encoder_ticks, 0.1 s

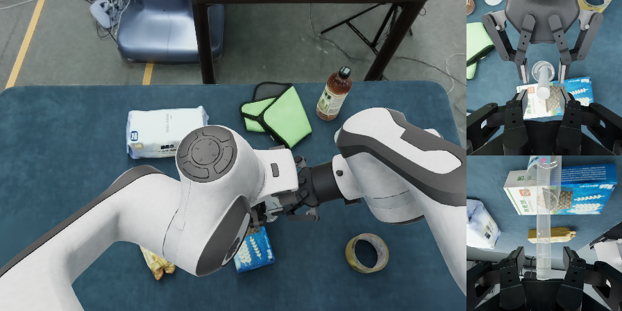R joints 20 -13 -28 -155 53 119 -8, 362 -138 193, -4 78 -62, -99 -11 -8, 50. L joints -16 -14 -28 -145 -21 146 11, 353 -102 240, 12 -24 -96, -99 -11 -10, 42. Camera 167 -51 885, 40 0 -92, -4 -100 -1
2280,1903,1725,284,2653,3402,1954,50,1871,1893,1724,400,1808,3706,2176,42

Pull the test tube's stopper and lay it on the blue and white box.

2295,1931,1732,282,2676,3429,1935,50,1875,1916,1719,400,1816,3725,2173,42
